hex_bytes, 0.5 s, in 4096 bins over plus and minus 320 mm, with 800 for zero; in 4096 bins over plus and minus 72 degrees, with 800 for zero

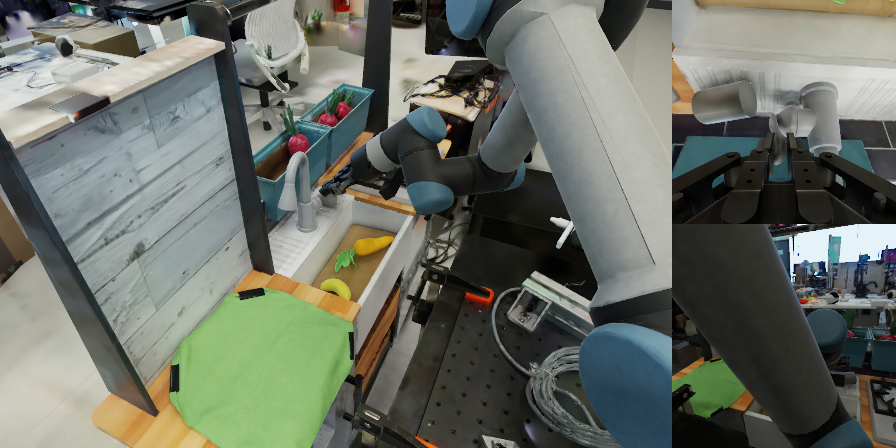R -17 576 832, -67 69 27, -37 0 -93, 11. Camera 663, 0 63 77, 100 0 0

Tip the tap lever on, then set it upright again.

8028017FF8057FF7FEB44
